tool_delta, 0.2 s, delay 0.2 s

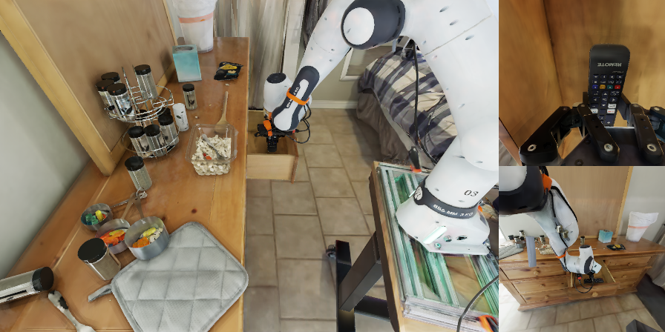R 108 698 922, 3 97 23, -100 1 7, 44. Camera 507, 0 69 73, 100 0 0

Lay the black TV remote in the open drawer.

R500510533498498501461
